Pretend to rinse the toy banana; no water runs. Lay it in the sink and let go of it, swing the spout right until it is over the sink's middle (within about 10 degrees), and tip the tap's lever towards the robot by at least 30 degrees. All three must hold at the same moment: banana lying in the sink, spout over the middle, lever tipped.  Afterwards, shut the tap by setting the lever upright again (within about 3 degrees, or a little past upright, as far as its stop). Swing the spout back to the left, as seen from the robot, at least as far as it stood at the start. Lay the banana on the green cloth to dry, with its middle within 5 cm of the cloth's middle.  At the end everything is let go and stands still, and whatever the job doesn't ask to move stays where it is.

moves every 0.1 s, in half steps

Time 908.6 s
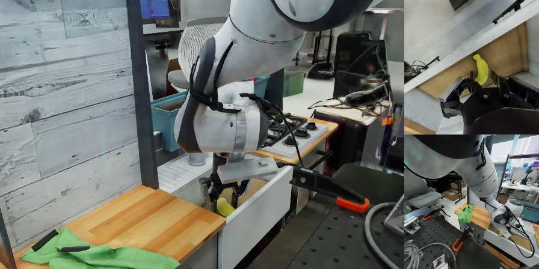C523 R514632435496599509407500463052e540492344

R500498496
R502498498
R504498498
R504498498
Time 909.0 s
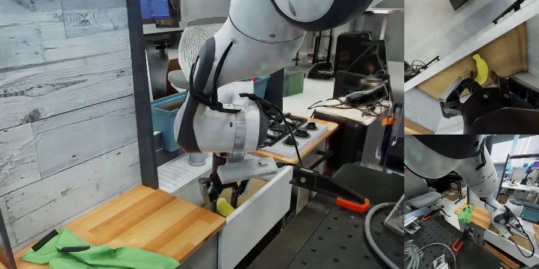C523 R514632435496599509407500462052e540492344

R504498498
R504498498
R504498498
R504498498
R502498498
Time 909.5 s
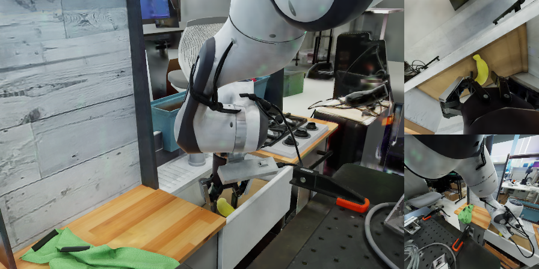C523 R514632435496599509408500462052e540492344

hold
R500496500
R500496500
R500496500
R500496500
R500496500
hold
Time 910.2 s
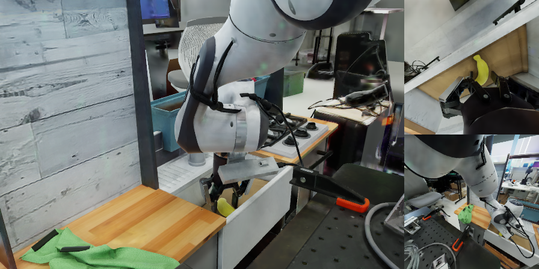C523 R514632435496600509407500462052e539492344

hold
hold
hold
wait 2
R500468498
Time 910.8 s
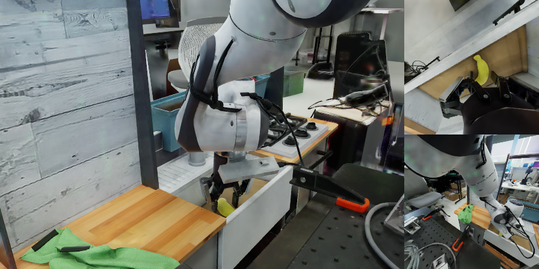C523 R515631435496600509407500462052e539490344

R502436496
R505392493
R507360491500502500500
R511340487498506500505
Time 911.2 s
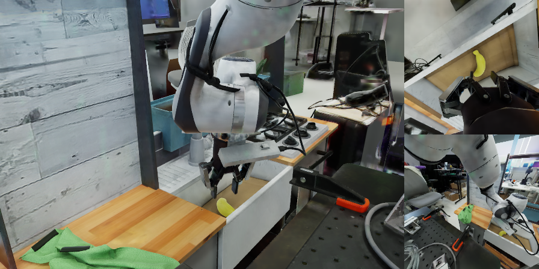C523 R514622436495599510407499462052e537482344

R516334482496508502505
R522334478496512502506
R523336473494512503500
R523338471492512503500
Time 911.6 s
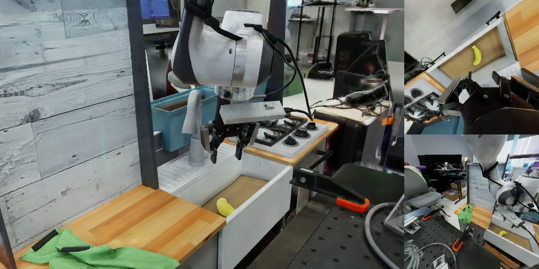C523 R515595437493599512406498467060e535458341

R521338474490514505500
R518338476492516505500
R516340480493516507500
R499344488493518507506
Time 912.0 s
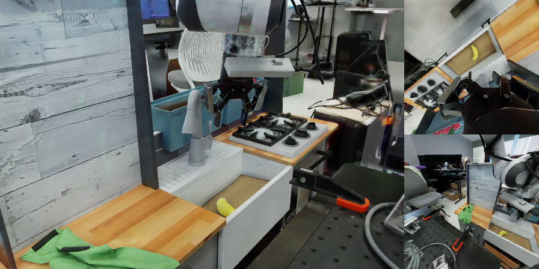C523 R516572436490599511404493472060e537440336

R483348496491520507506
R461380508493518507505
R444410520493516507500
R435440531494516505500
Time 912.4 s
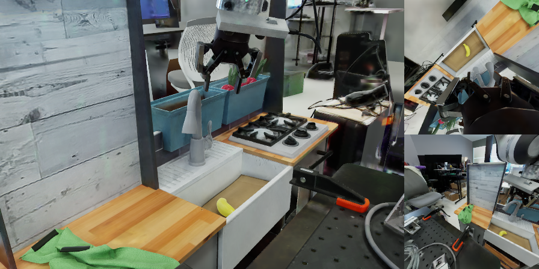C523 R509554436483598509403485479066e539430331

R428468544494514503500
R421488555496514502500
R426502558496512500500
R443536552498508498500
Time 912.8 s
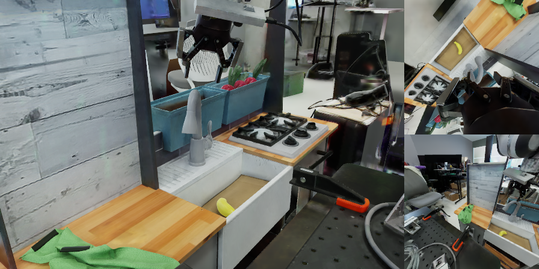C523 R498549440479597508403481484066e538433332

R461566546498506496500
R478584539498506496500
R486592538498506496500
R494584537
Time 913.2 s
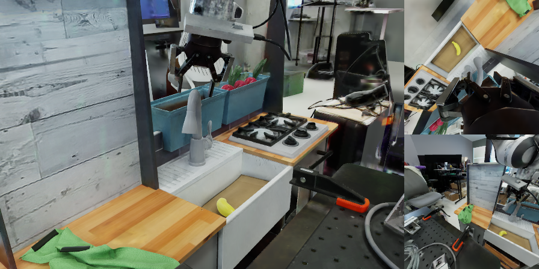C523 R495559441481598507403482485066e536440335

R500576536502504500500
R512552533504502502500
R521530530504498504500
R533514531507490505500
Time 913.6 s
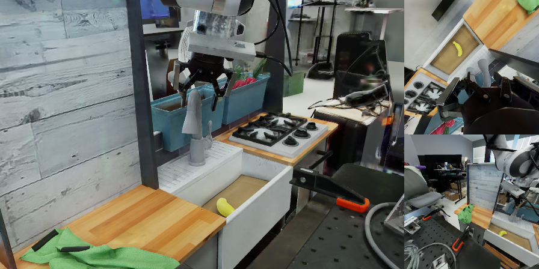C523 R498567442481598507403483485066e536445337

R543504530509484507500
R552502531509476509500
R555498528509470511500
R552494531509472511500
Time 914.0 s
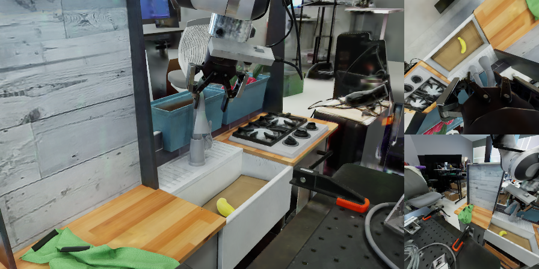C523 R505568445477597507406480472066e540445340

R546490531509476509500
R534490533509484507500
R523492532507488505500
R515494529504494504500
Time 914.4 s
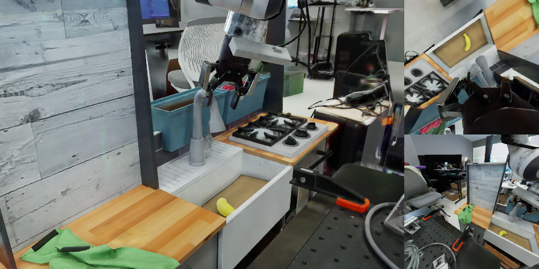C523 R511567447474596508410478463066e544444343

R511494529504496504500
R507494527
R503494526
R501496524
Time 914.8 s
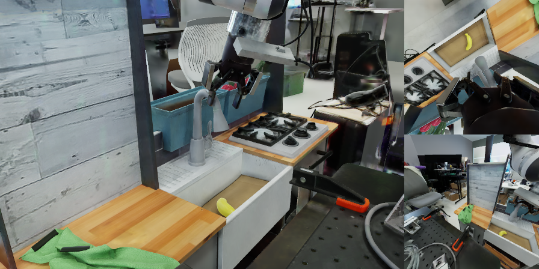C523 R512567448473596508410478461066e545444344

R498496522
R498496522
R500496520
R512476503
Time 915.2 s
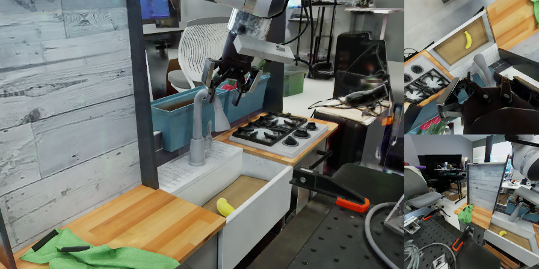C523 R512566450472596509411477461066e546444344

R522458484
R539436472498504502500
R554418460498510504500
R570430481495522511500
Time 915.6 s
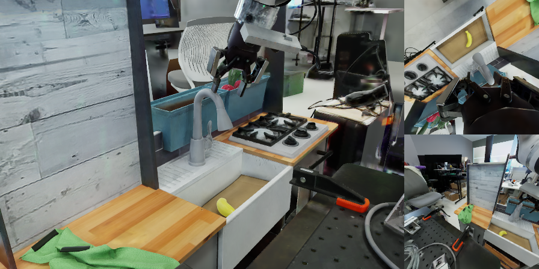C523 R516559451470595511410476464066e549438343

R579450502494532517500
R563476503494528515500
R560496518492532517500
R549508525490534521500
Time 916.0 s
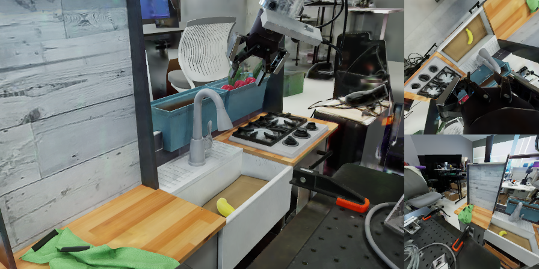C523 R526553455464592515408468478066e555434344

R522528536489540527490
R499546546489544529490
R467566546491540527479
R444580542492536523486
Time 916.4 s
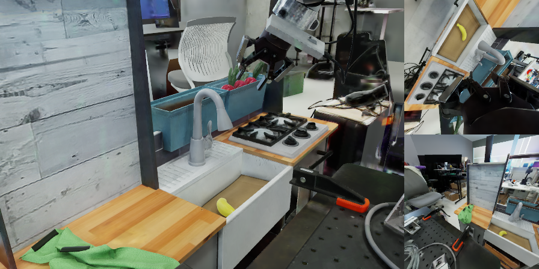C523 R528557460454586520411454496049e559439348

R430588542494534519488
R443572534497526512500
R445570534497524510488
R451566535497522510488
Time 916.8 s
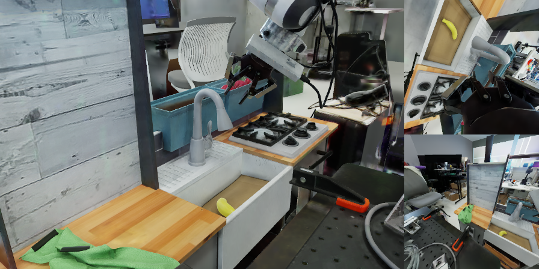C523 R519566464450583524416447507035e557448351

R451562535497522512491
R457560531499522510500
R470548523499516506500
R474544519498512504500
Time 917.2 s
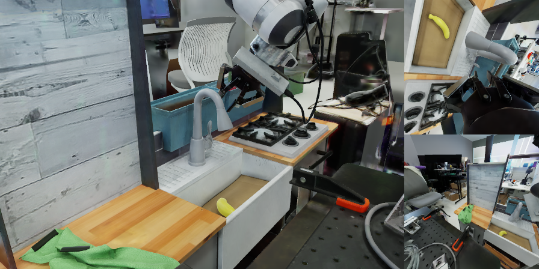C523 R513573467447580528419442513030e556456353

R476538517498510504500
R477536514498510504500
R479534510498510502500
R481534508498508500500
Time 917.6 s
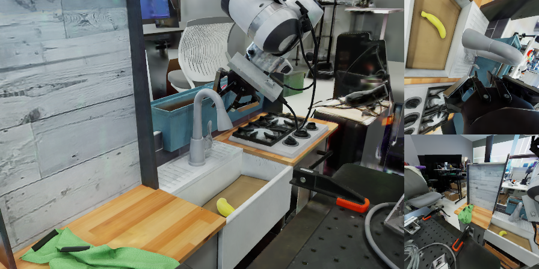C523 R511575469446579529421441516030e556460354

R481532506498508500500
R481532506498508500500
R481532506498508500500
R484530504498506500500
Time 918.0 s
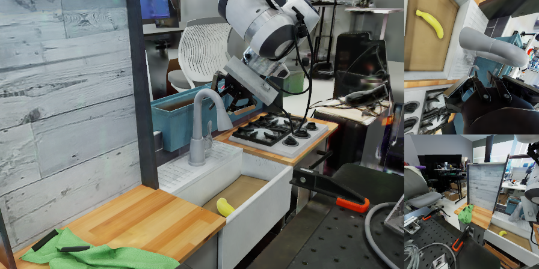C523 R509578470446579530422440517030e556463354

R488526503
R492522501
R492518501
R494516499
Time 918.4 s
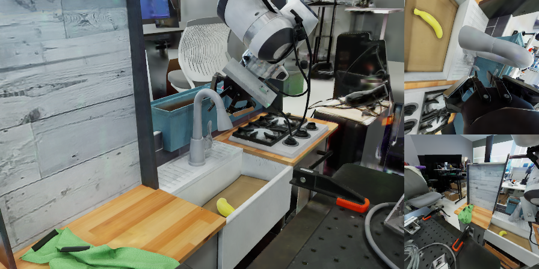C523 R508578470446578530422439517030e556465355

R494516499
R494516497
R494512497
R496506498
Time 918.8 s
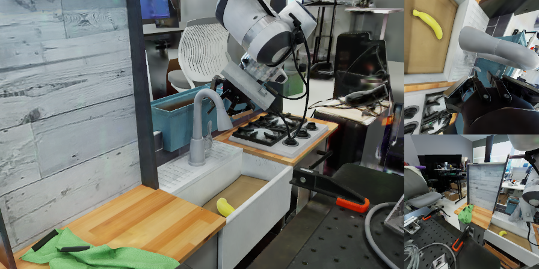C523 R508580470446579530423440519030e555466355

R496502498
hold
R504498500
R506498501
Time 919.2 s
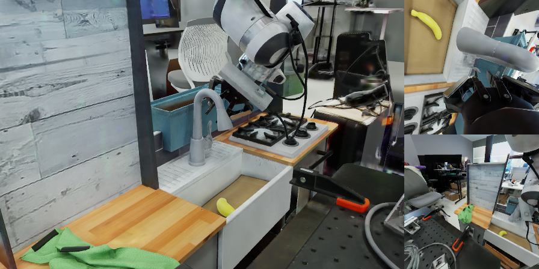C523 R507581470447579531422440519030e555467354

R506498499
hold
hold
R498500496
hold
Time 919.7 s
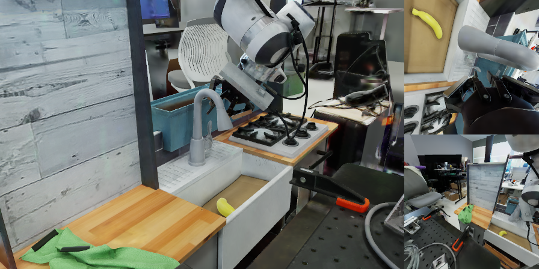C523 R508581470447579531422440519030e555467354

hold
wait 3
R496514502
R491528509
R485538514
